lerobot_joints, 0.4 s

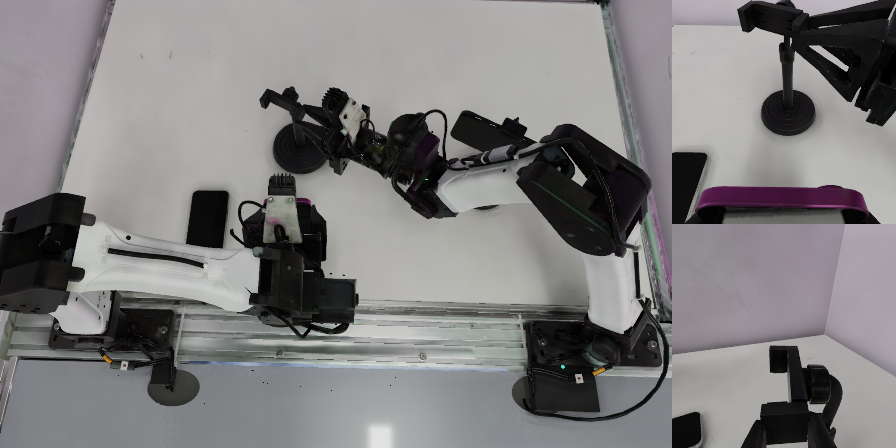R joints 54 122 63 60 -10 -4, 317 83 189, 44 90 1, 90 -44 7, 23. L joints -88 101 68 -61 -63 -92, 161 104 171, 90 4 -44, 3 -100 -3, 72. Camera -143 17 886, 37 2 -93, 3 -100 -1
{"right_j1.pos": 53.7, "right_j2.pos": 121.9, "right_j3.pos": 62.9, "right_j4.pos": 59.9, "right_j5.pos": -9.7, "right_j6.pos": -4.1, "right_grip.pos": 25, "left_j1.pos": -88.5, "left_j2.pos": 101.0, "left_j3.pos": 68.2, "left_j4.pos": -61.1, "left_j5.pos": -63.5, "left_j6.pos": -92.3, "left_grip.pos": 75}

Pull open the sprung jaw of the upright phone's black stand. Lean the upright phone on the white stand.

{"right_j1.pos": 53.7, "right_j2.pos": 121.9, "right_j3.pos": 62.9, "right_j4.pos": 59.9, "right_j5.pos": -9.8, "right_j6.pos": -4.1, "right_grip.pos": 14, "left_j1.pos": -85.7, "left_j2.pos": 98.8, "left_j3.pos": 63.7, "left_j4.pos": -50.2, "left_j5.pos": -63.8, "left_j6.pos": -85.4, "left_grip.pos": 64}
